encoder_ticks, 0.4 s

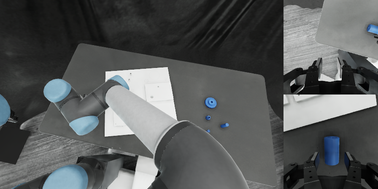R joints -128 -60 98 -128 -90 142, 274 323 61, 0 0 -100, -100 0 0, 46. L joints -149 -121 125 -95 -90 16, 164 506 268, 0 0 -100, 26 -96 0, 29. Camera 143 26 758, 37 7 -93, 18 -98 0
592,1365,3167,587,1025,3664,46,350,672,3475,972,1027,2226,29

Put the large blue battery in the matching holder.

592,1370,3173,575,1025,3664,46,350,672,3475,972,1027,2226,29
